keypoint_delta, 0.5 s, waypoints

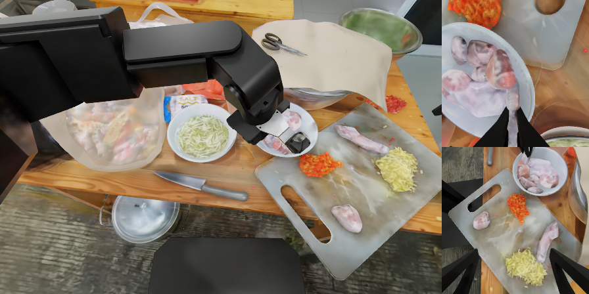R 344 238 162, -57 82 9, 16 0 99, 83. L 91 360 240, 27 96 10, -74 28 -61, 7. Base. Camera 429, 0 87 50, 100 0 0

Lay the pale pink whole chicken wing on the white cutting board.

R486508512505502502500502494 L513463472511497496504500482 B500500500
